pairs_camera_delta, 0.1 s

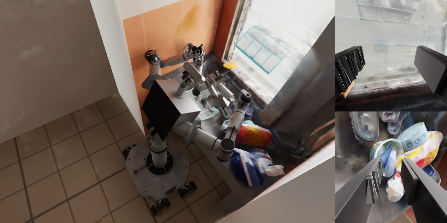R 426 10 1552, 54 71 45, 65 0 -76, 27. L 478 -279 1562, 90 -43 -12, 31 79 -52, 72. Camera 1440, 0 -55 -84

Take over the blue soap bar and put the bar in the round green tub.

R: position x=+0 y=-5 z=-6 rotation rx=-0.3 ry=+0.0 rz=+0.1 grip=+1 | L: position x=+0 y=+0 z=+0
